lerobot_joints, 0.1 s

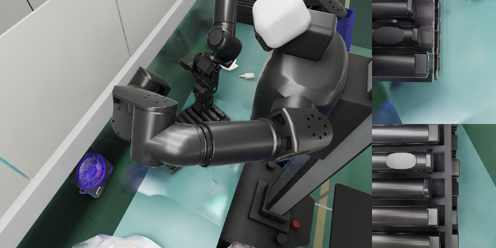R joints -119 -20 126 -135 151 -36 -43, 282 -37 185, 0 0 -100, -47 -88 0, 26. L joints -121 37 -136 -106 -29 -46 -39, 371 167 186, 0 0 -100, 47 88 0, 26. Camera 94 573 1024, 23 -51 -83, -92 -39 -1
{"right_j1.pos": -119.3, "right_j2.pos": -20.3, "right_j3.pos": 126.4, "right_j4.pos": -135.1, "right_j5.pos": 151.3, "right_j6.pos": -36.4, "right_j7.pos": -43.4, "right_grip.pos": 28, "left_j1.pos": -121.0, "left_j2.pos": 37.0, "left_j3.pos": -135.8, "left_j4.pos": -106.3, "left_j5.pos": -28.6, "left_j6.pos": -46.1, "left_j7.pos": -38.6, "left_grip.pos": 28}

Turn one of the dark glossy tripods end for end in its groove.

{"right_j1.pos": -119.4, "right_j2.pos": -20.3, "right_j3.pos": 126.4, "right_j4.pos": -135.1, "right_j5.pos": 151.3, "right_j6.pos": -36.5, "right_j7.pos": -43.3, "right_grip.pos": 28, "left_j1.pos": -121.9, "left_j2.pos": 37.9, "left_j3.pos": -135.9, "left_j4.pos": -107.6, "left_j5.pos": -28.1, "left_j6.pos": -46.2, "left_j7.pos": -39.2, "left_grip.pos": 13}
